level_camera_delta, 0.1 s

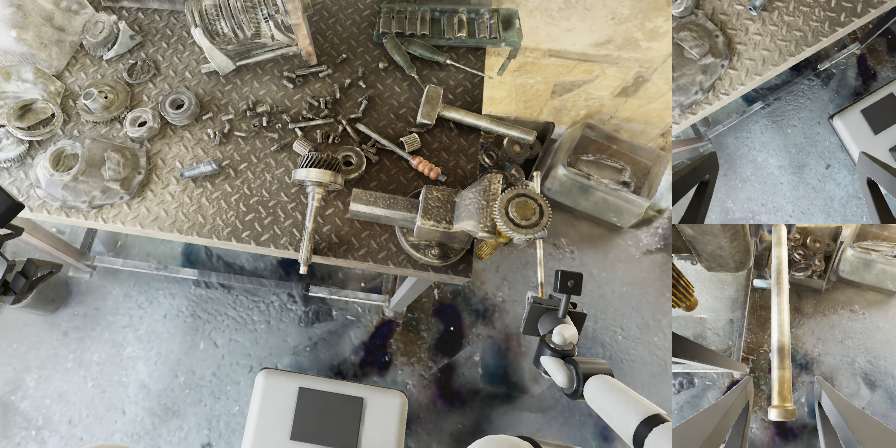R 407 968 198, 10 73 68, 99 0 -15, 39. L -456 712 218, 32 86 40, 77 1 -63, 88. Camera 1000, 0 94 34, 100 0 0

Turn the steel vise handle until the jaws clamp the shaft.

R500500500500500500498 L500500500500500500502
